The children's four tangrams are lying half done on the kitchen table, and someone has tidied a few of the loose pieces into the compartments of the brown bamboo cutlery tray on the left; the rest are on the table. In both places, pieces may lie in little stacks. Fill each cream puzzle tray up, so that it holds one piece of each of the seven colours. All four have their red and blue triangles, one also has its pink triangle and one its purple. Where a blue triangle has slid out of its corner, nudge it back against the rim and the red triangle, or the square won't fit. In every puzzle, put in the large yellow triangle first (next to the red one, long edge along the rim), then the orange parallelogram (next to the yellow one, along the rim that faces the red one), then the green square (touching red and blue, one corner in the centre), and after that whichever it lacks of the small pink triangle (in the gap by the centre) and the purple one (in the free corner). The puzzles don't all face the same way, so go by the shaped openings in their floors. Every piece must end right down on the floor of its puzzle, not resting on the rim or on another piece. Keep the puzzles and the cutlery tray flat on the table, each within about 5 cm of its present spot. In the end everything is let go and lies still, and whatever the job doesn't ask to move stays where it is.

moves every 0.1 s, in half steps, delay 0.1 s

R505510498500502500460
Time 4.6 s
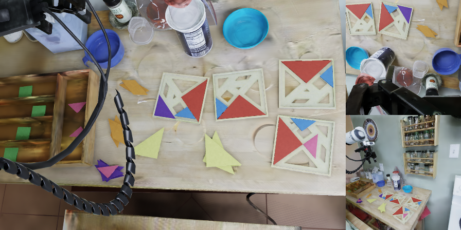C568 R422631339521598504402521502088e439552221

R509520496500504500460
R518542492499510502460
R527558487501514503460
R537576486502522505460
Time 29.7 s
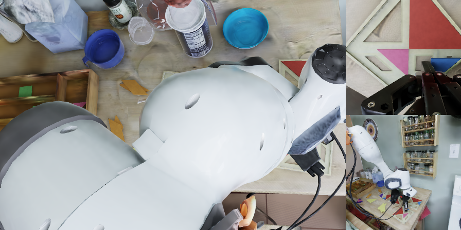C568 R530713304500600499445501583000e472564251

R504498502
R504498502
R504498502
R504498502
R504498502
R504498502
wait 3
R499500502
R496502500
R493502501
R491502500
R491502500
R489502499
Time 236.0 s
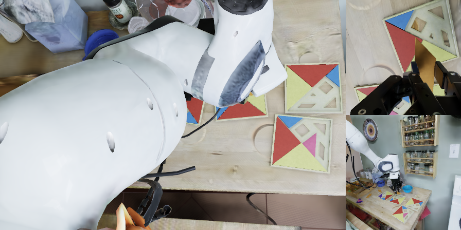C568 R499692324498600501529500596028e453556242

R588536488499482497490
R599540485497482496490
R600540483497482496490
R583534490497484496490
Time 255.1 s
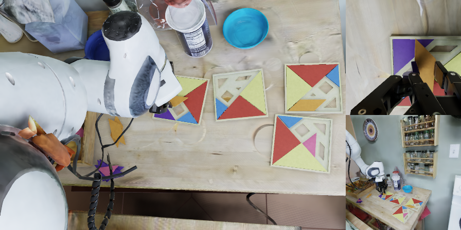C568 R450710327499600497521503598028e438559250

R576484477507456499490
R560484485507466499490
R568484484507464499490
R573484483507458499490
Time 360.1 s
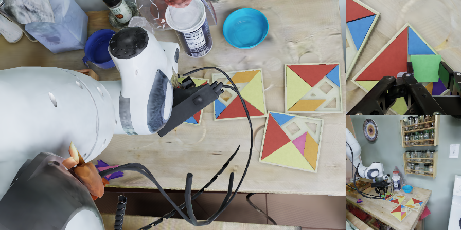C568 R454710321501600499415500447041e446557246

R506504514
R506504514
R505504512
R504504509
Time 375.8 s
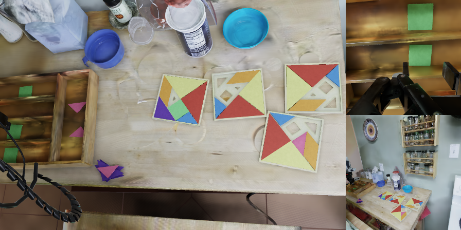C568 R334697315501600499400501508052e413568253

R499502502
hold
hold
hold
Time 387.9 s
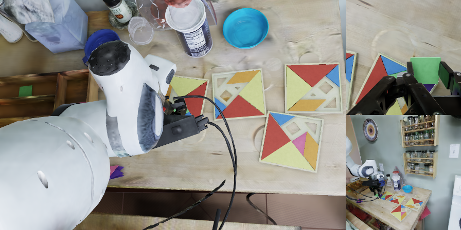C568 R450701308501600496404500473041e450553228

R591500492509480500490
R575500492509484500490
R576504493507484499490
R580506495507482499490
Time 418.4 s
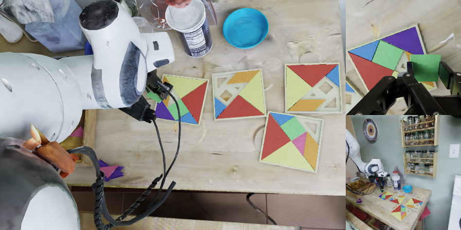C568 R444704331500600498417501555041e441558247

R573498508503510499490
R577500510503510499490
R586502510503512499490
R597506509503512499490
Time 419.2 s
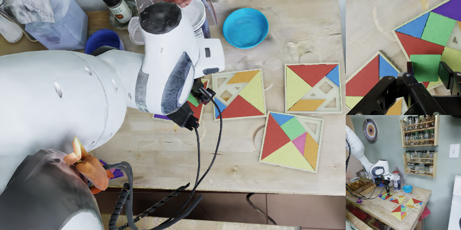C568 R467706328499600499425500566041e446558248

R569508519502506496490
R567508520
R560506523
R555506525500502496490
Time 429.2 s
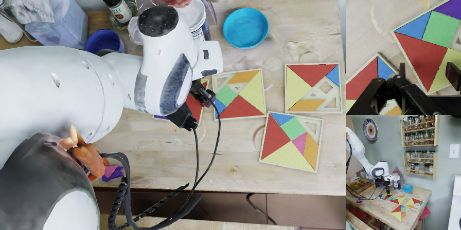C568 R465708328501600498424502565060e444559251

R425478471504490502500
R423478470504488502500
R420478471504488500500
R408476469504486500500
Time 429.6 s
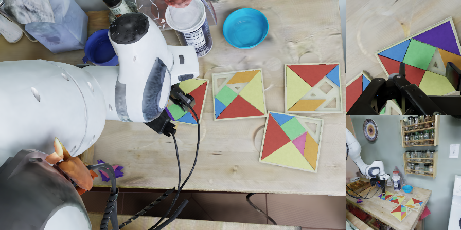C568 R453707325500600498421502561060e443557246

R424478473504488500500
R422478472504488502500
R420478471504486502500
R411478468504484502500
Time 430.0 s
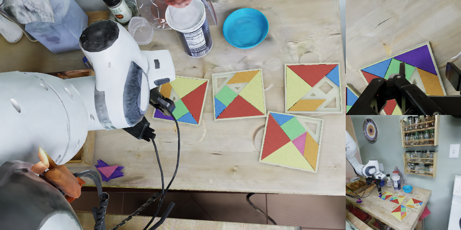C568 R441705322500600499418501557060e443556242

R428480470502486501500
R426480469503486499500
R424478468503486499500
R413476467503484499500
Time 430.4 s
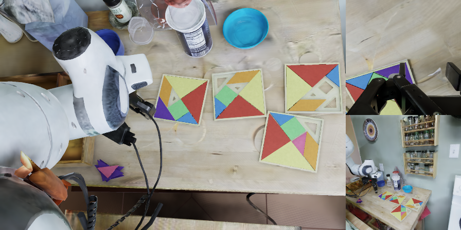C568 R429704320500600499414501551060e442555240

R429478471502486501500
R429478471502486501500
R428480470502486501500
R417478469501484498500
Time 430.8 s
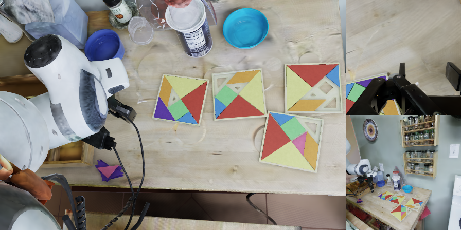C568 R417702317500600499411500545060e441555238

R433480473501486498500
R429478475501486498500
R427478479503484499500
R416476480503484499500
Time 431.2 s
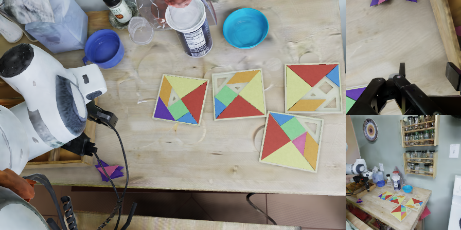C568 R406701314500600499408500539060e439555237

R433478482503486499500
R429480480501486498500
R426480481501486498500
R416480480501484498500
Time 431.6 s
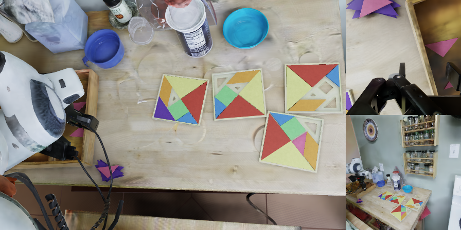C568 R395699311500600499405500532060e437555236

R431484485501488498500
R427490483501488498500
R424494484501488498500
R412496482501486498500
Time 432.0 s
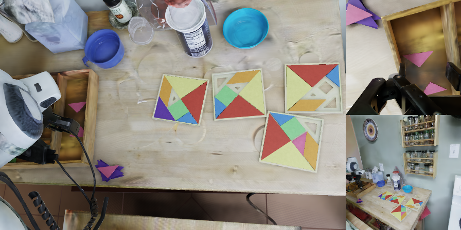C568 R383697308500600500403500525060e435555235

R428498486501490498500
R424500484499490497500
R422502485498488499500
R409504483498488499500
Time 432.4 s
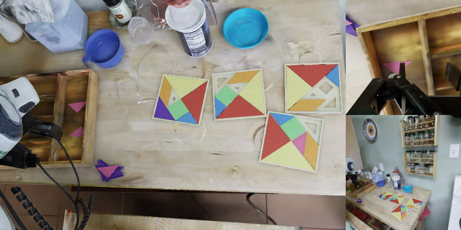C568 R372696306500600500402500519060e431556237

R428504486500490500500
R424504484498492499500
R420504484498490499500
R418504483498492499500
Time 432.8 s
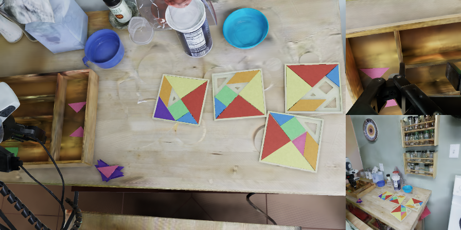C568 R361697304500600500401500513060e426557238

R409504483500490500500
R410506481500492500500
R426506485499494497500
R436506488499494497500
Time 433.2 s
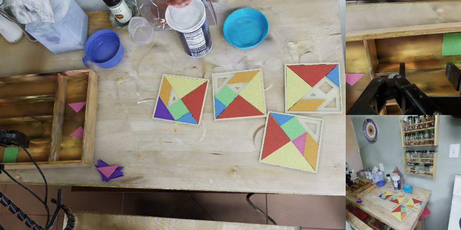C568 R349697301500600500400500509060e420559240

R444504490
R450502491
R463502493
R469502495501496498500
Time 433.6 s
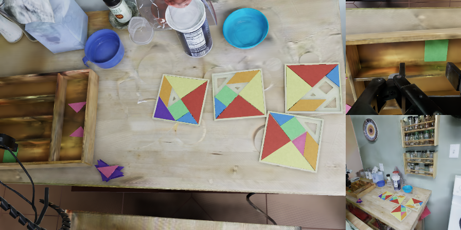C568 R341697299500600500400500507060e416561242

R473502495
R476500494
R476500494
R480500494
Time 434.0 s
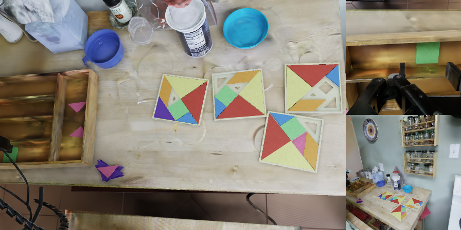C568 R337698299500600499400500505060e414562242

R480500494
R480500494
R482500495
R487500495
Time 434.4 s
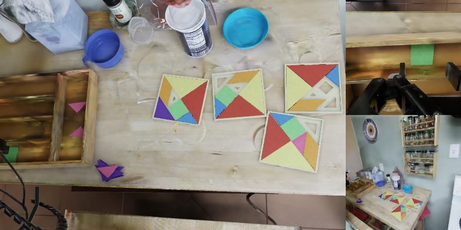C568 R335698298500600499400500505060e413563242

R492500498
R496500498
hold
hold
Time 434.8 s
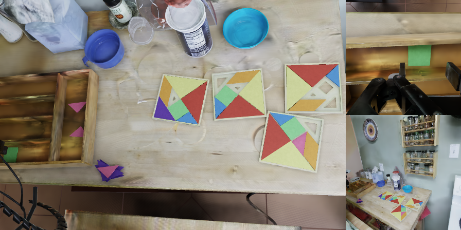C568 R333698298500600499400500505060e412563243

hold
hold
hold
hold
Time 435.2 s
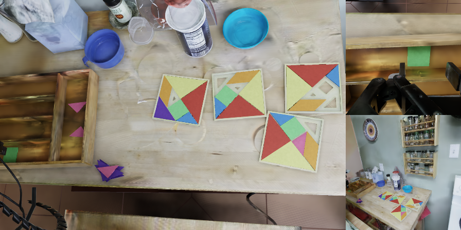C568 R333698298501600500400501505060e412563243

hold
R501510503
R501518503
R500536504
R498548504
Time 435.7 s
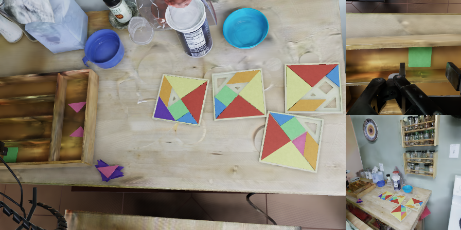C568 R334699297501600500400501505060e411564243

R494542506
R493540508
R493534510
R493532510
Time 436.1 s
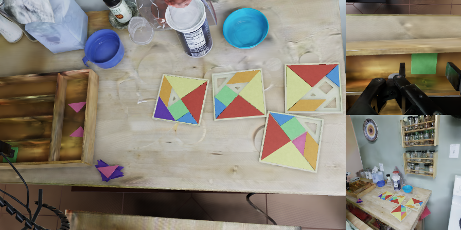C568 R334705297503600499400503505060e409566245

R492524507
R492522507
R492520507
R492520507
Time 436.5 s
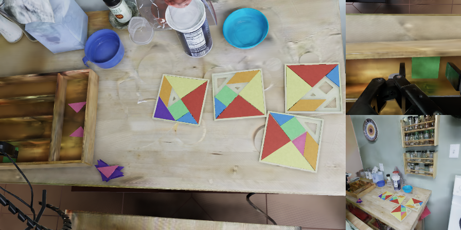C568 R334709297503600499400503505060e407568246

R494518506
R494516506
R494514506
R494510506
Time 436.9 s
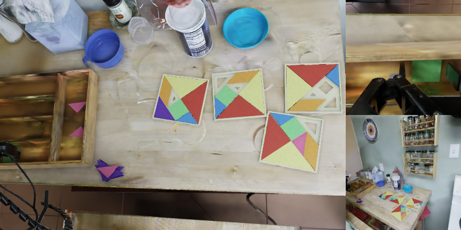C568 R334711297503600499400503505060e406569247

R493506508
R493504508
R493502508
R494502506
R494502506
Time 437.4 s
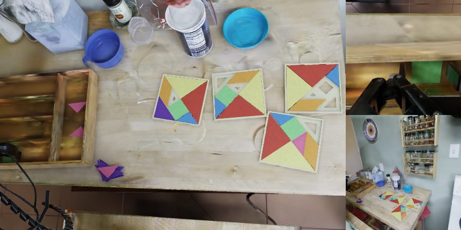C568 R334712297502600499400503505060e405569248

R495502504
R499502502
hold
hold
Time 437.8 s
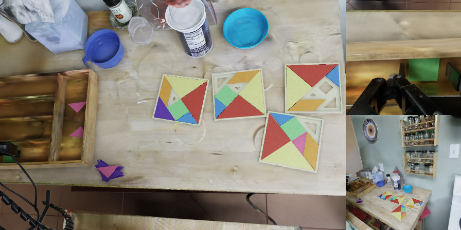C568 R333712298501600500400501505060e405569248

R504500497
R504500497
R504500497
R504500497
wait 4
R501496498
R503496499
R503496499
R503496499
R503496499
R502496501
R500496500
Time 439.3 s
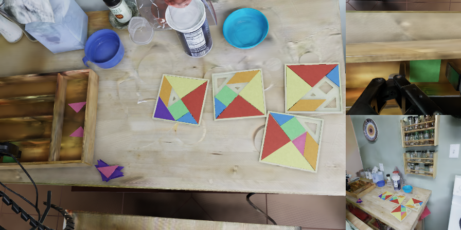C568 R333713298501600500400501505060e405569248

hold
hold
hold
hold
R501502498
R500502500
hold
hold
hold
hold
R500502500
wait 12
R500502500500500500492
R500502500500500500492
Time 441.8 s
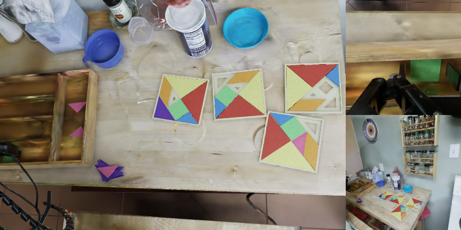C568 R334712298501600500400501505059e405569248

R499502502500500500477
R499502502500500500482
R499500502500500500485
R502500501500500500493
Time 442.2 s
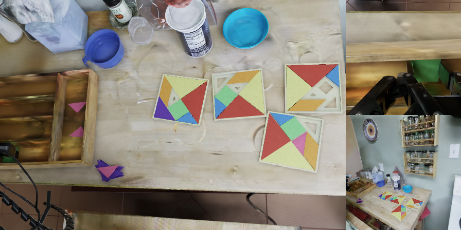C568 R333712298500600500400500505041e405569248

R502500501500500500493
R502500501500500500493
R501494498
R502486496
R502472496
R502460496
R502442496
R503430495
R503420495
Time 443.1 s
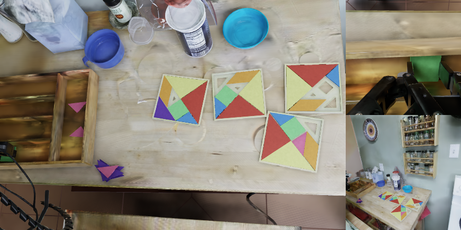C568 R333709298500600500400500505041e407568247

R503416495
R514422494
R527428496
R556448501498502499490
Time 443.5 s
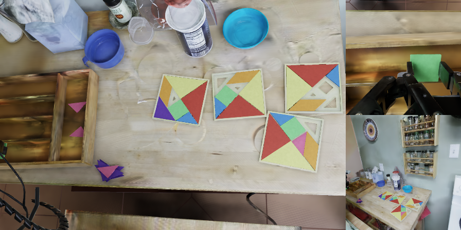C568 R333699299500600500400500505041e412564244

R582464503498504499490
R578476503
R587484504500506500490
R589486503499506502490
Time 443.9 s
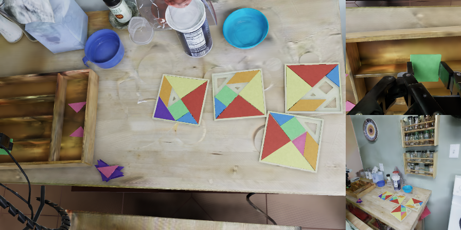C568 R342696300501600500400501507041e417561241

R596488504501506503490
R571486504502504505490
R571486504502506505490
R574486506502506505490
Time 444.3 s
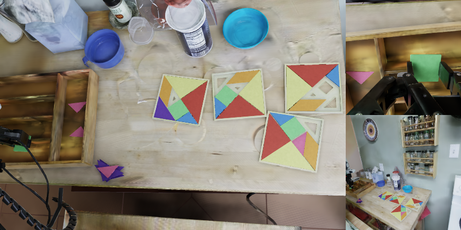C568 R355696302503600499401503511041e423558240

R587488508502508505490
R569488507502506505490
R573488508503506506490
R576488507503508506490
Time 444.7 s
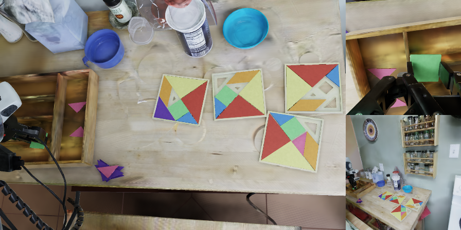C568 R366696303503600498401503514041e428556238

R587488511503508506490
R570488508503506506490
R572486509504508505490
R577486510504508505490
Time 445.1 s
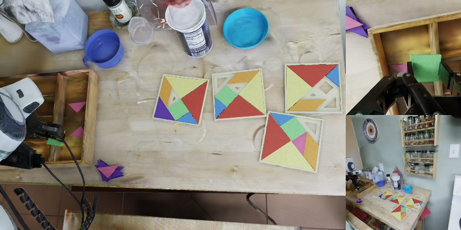C568 R378697305502600498402503519041e433555236

R586488512504510505490
R569488510504508505490
R573488512504508505490
R576488511504508505490
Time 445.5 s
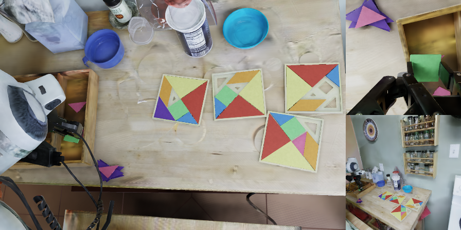C568 R390697306503600498403503524041e437554234

R585488514504510505490
R570488513504508505490
R572488514504508505490
R575488513504508505490
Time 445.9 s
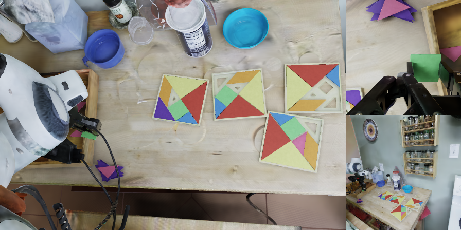C568 R402698308503600498404503529041e441553232

R585490514506510506490
R568490514506508506490
R570490513506508506490
R573488512504510505490
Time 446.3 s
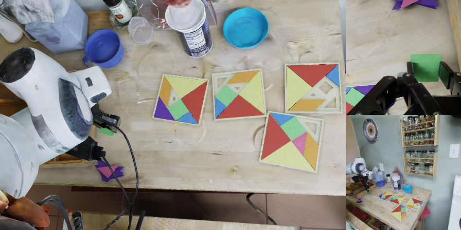C568 R414698310502600498406503533041e444553231

R585490516504510505490
R568488514504508505490
R571490516504508505490
R574490515507510504490
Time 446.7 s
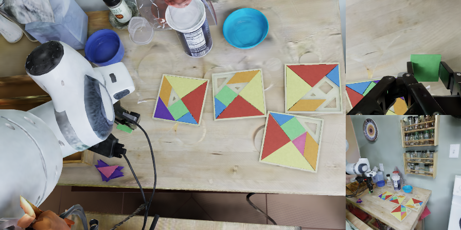C568 R425699311502600497408503538041e447553230

R585492519507512504490
R569492515505510503490
R571492516504510505490
R573494517504510505490
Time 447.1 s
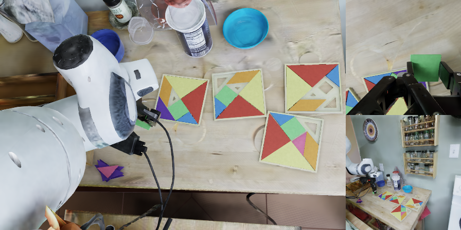C568 R437699313502600497410503544041e449553230

R584494520505510503490
R569494519505508503490
R574496524505510503490
R579498527506510501490
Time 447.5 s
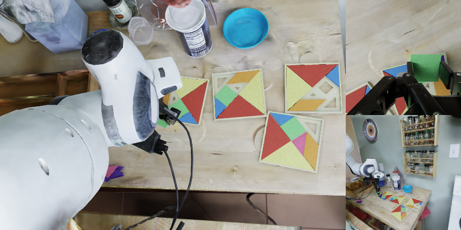C568 R448699313501600498413502548041e451553230

R590502531504512500490
R575500529504510500490
R577502530504510502490
R580502532504512502490
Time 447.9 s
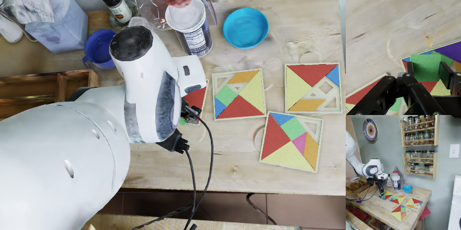C568 R459700314501600498415502553041e452553232

R593504534504512502490
R578502533504510500490
R580502534504510500490
R584504534504512500490
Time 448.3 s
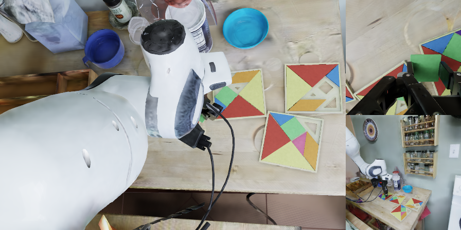C568 R471701316500600498418501557041e452554235

R595504535504512500490
R580502532503510499490
R585502532504510497490
R588504534503510499490
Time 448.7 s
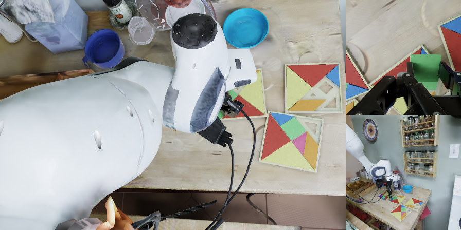C568 R481702318499600498421501561041e452555240

R597504534503512499490
R583502531503510499490
R586502530501508498490
R587502529500508500490
